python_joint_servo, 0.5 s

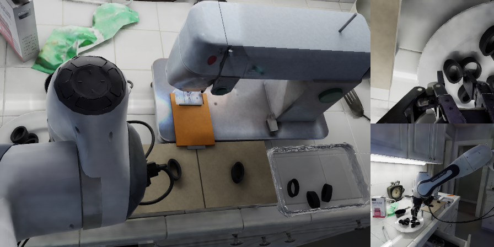R joints 36 40 -24 -92 21 137 -10, 708 200 44, 16 5 -99, -26 97 0, 32. Camera 457 198 709, 41 -27 -87, -12 -96 25
arm.servo_j([0.625, 0.701, -0.419, -1.603, 0.362, 2.396, -0.181])
arm.gripper.move(0.032)

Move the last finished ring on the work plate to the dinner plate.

arm.servo_j([0.623, 0.712, -0.419, -1.583, 0.362, 2.388, -0.179])
